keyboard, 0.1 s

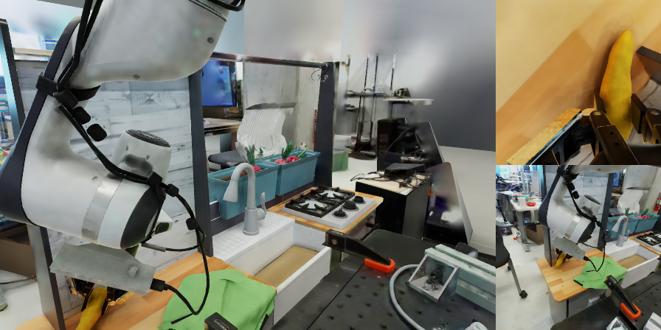R -279 384 470, -38 92 8, -92 -37 -14, 26. Camera 409, 0 24 97, 100 0 0

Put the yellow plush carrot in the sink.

> d10 r6 s8 x26
